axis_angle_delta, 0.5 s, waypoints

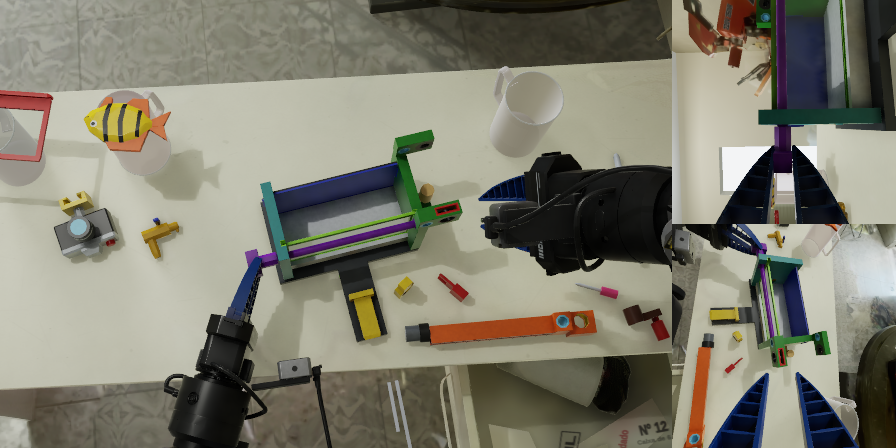R 410 -141 252, 24 56 -79, 92 11 36, 27. L 374 143 100, 97 -25 0, 0 0 -100, 16. Camera 138 31 1125, 28 1 -96, 2 -100 0

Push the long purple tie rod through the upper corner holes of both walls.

right position: 0.0 0.0 0.0; rotation: 0.15 0.99 -0.02 0.1; gripper: 2.8
left position: 0.1 -0.2 0.0; rotation: 0.68 -0.63 0.39 0.2; gripper: 0.4
